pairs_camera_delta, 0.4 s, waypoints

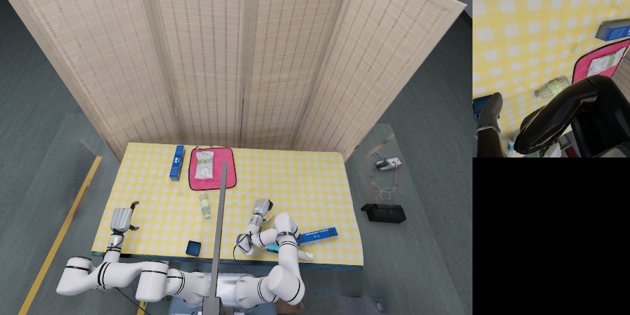R 155 301 1383, 23 53 81, 4 -84 54, 65, tips -17 87 131, -25 142 137, -30 87 92, -42 91 72, -59 88 68. L -475 278 1225, 45 5 89, -4 -100 8, 104, tips 11 63 140, 21 158 138, 32 81 94, 39 80 74, 53 87 60. Camera 1418, 3 -54 -84

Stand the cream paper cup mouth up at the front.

R: position x=+10 y=+10 z=+9 rotation rx=+0.0 ry=+1.2 rz=+2.1 grip=-2 thumb thumb_x=+0 thumb_y=+0 thumb_z=+0
